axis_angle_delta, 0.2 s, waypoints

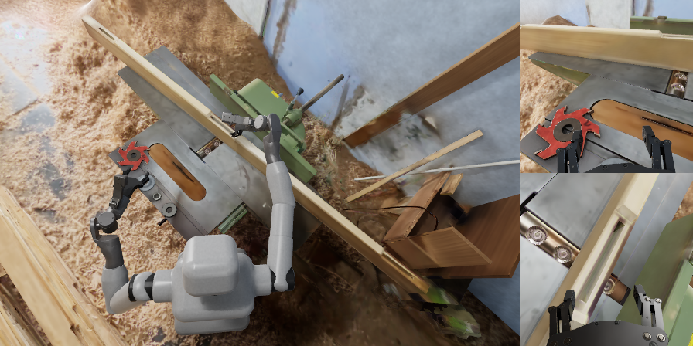R 702 -90 174, 42 47 -78, 91 -15 40, 72. L 469 326 149, 93 -27 -26, -29 -96 -1, 72. Camera 4 6 1329, 36 -17 -92, -6 -99 16

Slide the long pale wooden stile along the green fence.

right position: -1.4 0.0 0.1; rotation: -0.69 -0.34 0.64 10.2; gripper: 7.2
